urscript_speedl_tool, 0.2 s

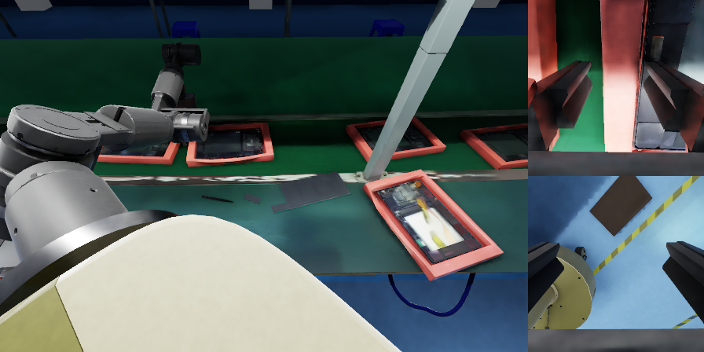R 582 547 -69, 1 100 2, 73 1 -69, 78. L -289 648 780, -1 100 0, 99 1 10, 45. Base. Head 46 47. Camera 675, 0 74 68, 100 0 0

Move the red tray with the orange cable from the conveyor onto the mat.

speedl(in_tool([0.000, 0.000, 0.000, 0.00, 0.00, 0.00]), a=5) # right
rq_move(0) # right
speedl(in_tool([0.002, 0.011, -0.009, -0.03, 0.01, 0.00]), a=5) # left
rq_move(155) # left
set_base([0.000, 0.000, -0.01])
set_head([0.00, 0.00])
